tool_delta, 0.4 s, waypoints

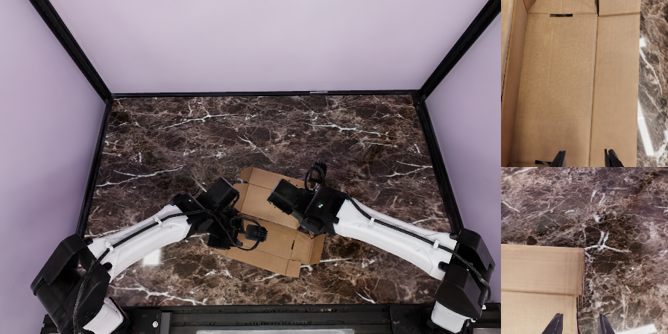R 153 786 267, 15 84 51, 96 1 -29, 27. L -34 837 172, 48 87 -12, -21 -2 -98, 26. Camera 908, -1 91 42, 100 1 0

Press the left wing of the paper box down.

R499500502499499499501 L500499499500500500499
